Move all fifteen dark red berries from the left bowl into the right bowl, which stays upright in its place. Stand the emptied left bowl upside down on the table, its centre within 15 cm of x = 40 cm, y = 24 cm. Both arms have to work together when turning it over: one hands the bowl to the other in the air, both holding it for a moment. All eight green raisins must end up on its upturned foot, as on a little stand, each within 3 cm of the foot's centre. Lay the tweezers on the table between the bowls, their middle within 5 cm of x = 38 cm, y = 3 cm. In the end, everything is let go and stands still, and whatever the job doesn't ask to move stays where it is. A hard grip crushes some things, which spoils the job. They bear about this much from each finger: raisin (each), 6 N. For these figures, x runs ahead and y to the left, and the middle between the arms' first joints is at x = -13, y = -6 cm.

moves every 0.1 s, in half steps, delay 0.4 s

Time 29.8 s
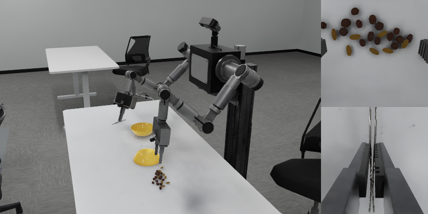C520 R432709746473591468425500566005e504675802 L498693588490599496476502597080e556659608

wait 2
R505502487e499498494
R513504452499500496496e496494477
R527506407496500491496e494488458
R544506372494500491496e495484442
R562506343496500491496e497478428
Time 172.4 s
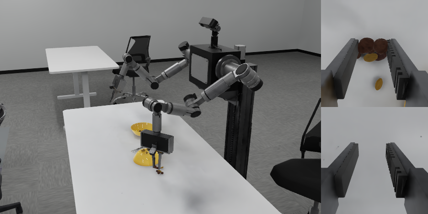C520 R415685768461591486466500594025e489663803 L496711597499600499413499550024e545652644

L416476570491536517500e502504509
L414476590491540517500e502504509
L417478609493544517500e500502510
L423480628493546515500e500502512
L435482640493548513500e500500512
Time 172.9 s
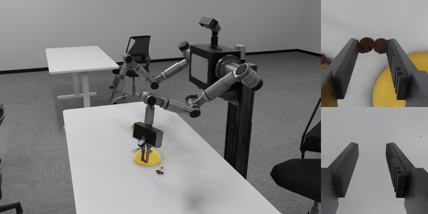C520 R415685768461591486466500594025e489663803 L479706607487599494428495569024e545653645

L448488657495550513500e501502514
L467494667496550511500e503504517
L487500668496548509500e503502517
L502506665499548508500e503502517
L518514664499548504500e503500519
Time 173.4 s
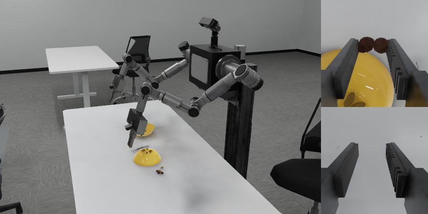C520 R415685768461591486466500594025e489663803 L458700640470595496464493593024e545653648

L534518655498544502500e503500519
L545520643498540502500e503500517
L550524625498536502500e505502515
L551524607498530500500e503502515
L549522588498526498500e504500513
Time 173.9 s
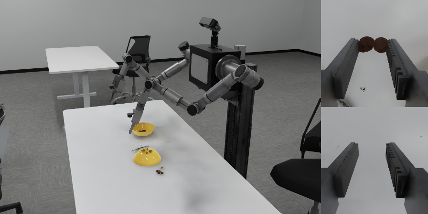C520 R415685768461591486466500594025e489663803 L457701684464593509509494599024e545654653

L542520567498522498500e504502511
L534516547500514500500e503504507
L522510526500508500500e502502500
L508504510e500500502
hold
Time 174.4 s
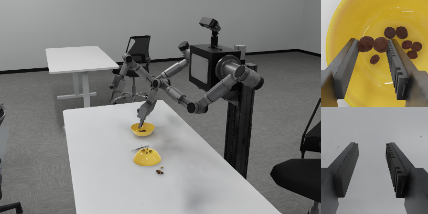C520 R415685768461591486466500594025e489663803 L468706712467593516536496593024e546653657

hold
hold
hold
L493508495
L485516491
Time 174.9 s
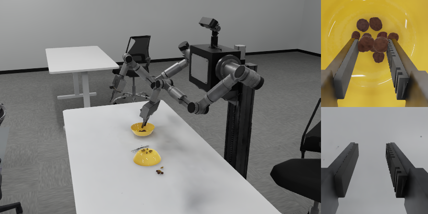C520 R415685768461591486466500594025e489663803 L473708718469593519542496590024e546654658

L485516491
L484514489e506504511
L482516488e508504514
L487514493
L494506497500500500514
L498502498500500500507
hold
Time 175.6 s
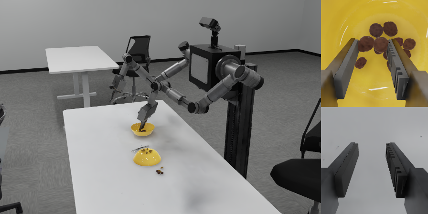C520 R415685768461591486466500594025e489663803 L469712716469593518542496590024e546654658

hold
hold
hold
hold
L500488498
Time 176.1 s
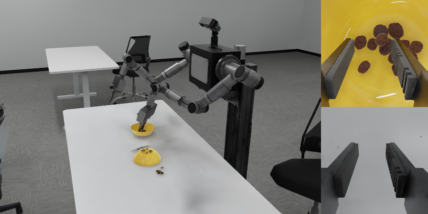C520 R415685768461591486466500594025e489663803 L468713715469593519542496591032e547654659

L503476494
L509446485500500500504
L512422478
L513414476
L512412478
L512412478
L513412476
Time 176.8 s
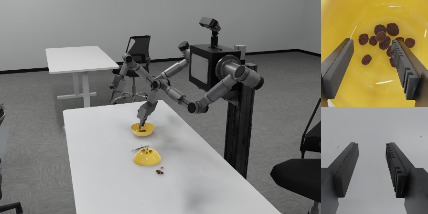C520 R415685768461591486466500594025e489663803 L470705714469593519543496590034e546653658

L507448487
L500488498
hold
hold
hold
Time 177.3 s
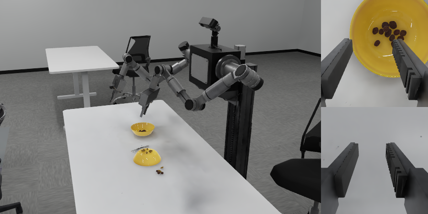C520 R415685768461591486466500594025e489663803 L472683707469593519543496590035e542649656

L497498495500498500500e500502500
L488494479502492500500e502502500
L475490459504484501500e504506499
L465490435506476501500e507510497
L459492413508468501500e509512496
L461498391508462500500e509514498
L471506371507456497500e511514498
L485518353505452493500e513516498
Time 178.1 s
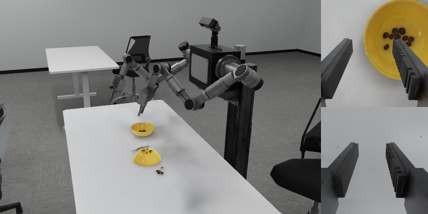C520 R415685768461591486466500594025e489663803 L468680700467592518534494594035e542648655

L503534342506450489500e514516501
L528546338505448487500e516518503
L552558343503446482500e516518503
L572568353504446478500e516514503
L592572367505450474500e513514505
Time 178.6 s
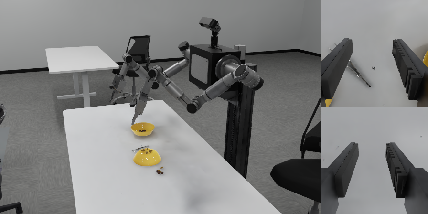C520 R415685768461591486466500594025e489663803 L461682667464593511496487599035e545651655

L604570387503454474500e513512505
L606564410503460474500e513510507
L604556432502466476500e511508506
L588542451502472480500e509506504
L571532469503480484500e506504503
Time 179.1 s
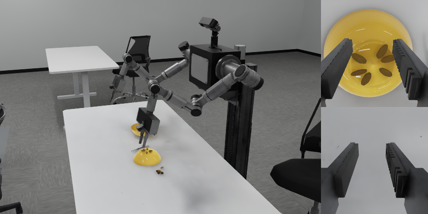C520 R415685768461591486466500594025e489663803 L479699628480598500448489585035e549655656

L542518483502488490500e502502500
L513506494e500500500
hold
hold
hold
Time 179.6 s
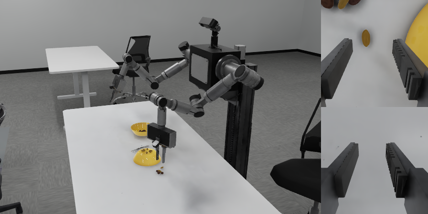C520 R415685768461591486466500594025e489663803 L502711614498600499427499568035e551657657

hold
L500512498500500500484
L502524500500500500484
L502528502500500500492
L500520500e513522484
L500516500e514522480
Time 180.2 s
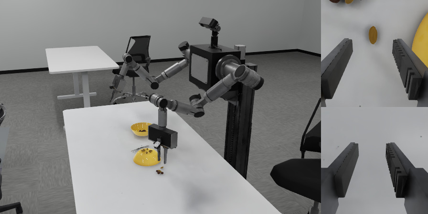C520 R415685768461591486466500594025e489663803 L503712613499600500426500567031e552658657

L502520500
L502518500
L500516500
L500512500
L500508502e509514483
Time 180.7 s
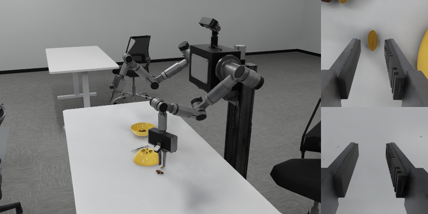C520 R415685768461591486466500594025e489663803 L503717613499600500426500567021e554662655

L500504502500498500487e507514483
L502502500500500500487
L500500500500500500494
hold
hold
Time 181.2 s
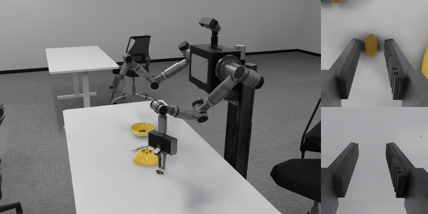C520 R415685768461591486466500594025e489663803 L503720613499600499426500567017e556664654

hold
L500488500
L500476500
L500450498
L498430498
L496422499e477482481
L498422500e476482477
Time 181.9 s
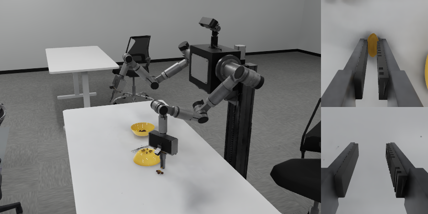C520 R415685768461591486466500594025e489663803 L504720614500600500425500566008e556664653

L498458498
L498490500
hold
hold
hold
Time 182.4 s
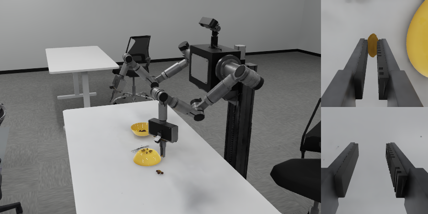C520 R415685768461591486466500594025e489663803 L503702614500600500426500567008e551660650

L474502528500504500500e497494507
L421508595500512500500e487480524
L396514652500516500500e483470536
L427510629500512500500e486476530
L471504560502508500500e493488515
L494500511
hold
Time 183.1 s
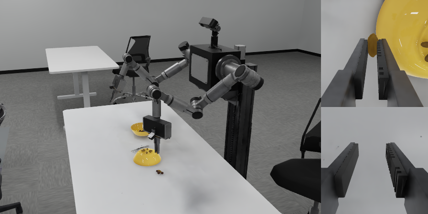C520 R415685768461591486466500594025e489663803 L493704627501600500429501570008e549657652

hold
hold
L502506502
L501516506
L501512504500500500505
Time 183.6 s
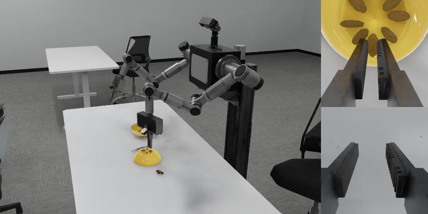C520 R415685768461591486466500594025e489663803 L486705639500600501432500573008e547654656

L502502502500500500506e501506492
Le502506490
hold
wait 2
L500488500
L500476500
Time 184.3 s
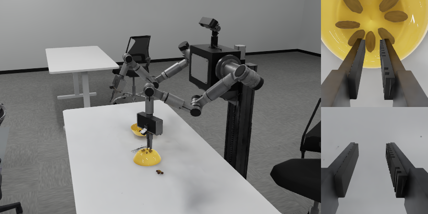C520 R415685768461591486466500594025e489663803 L486705640499600500432499574013e548655655

L498446500500500500540
L498420500500500500540e475472483
L498450500500500502531e485486483
L498486498500500502518
L500500500500500500505
hold
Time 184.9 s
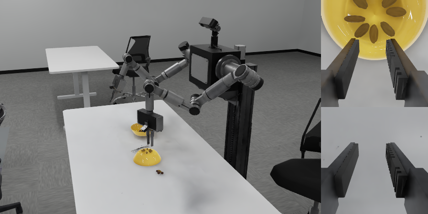C520 R415685768461591486466500594025e489663803 L487698640500600501432500573030e546653655

hold
L506514477500488498500e502508488
L521544419503458496500e512528459
L543574355502426498500e525550429
L564582319498410500500e539558414
L571568326496418499500e539548420
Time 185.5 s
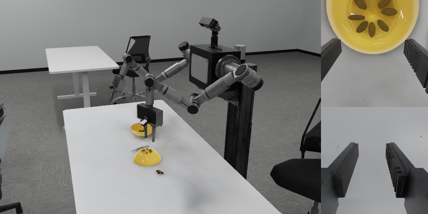C520 R415685768461591486466500594025e489663803 L486693639499600500431499572054e545652652

L553540382498446500500e526528446
L521514453500480500500e510510478
L503502493
hold
hold
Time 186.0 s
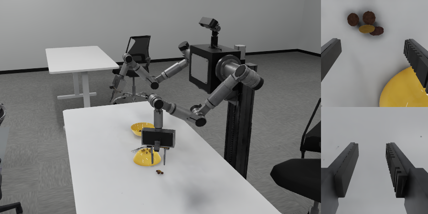C520 R415685768461591486466500594025e489663803 L500710602500600500401500515054e551662636

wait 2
L500512500500500500487
L500524500498500500487
L500528502500502500494
L500522502
L500516502
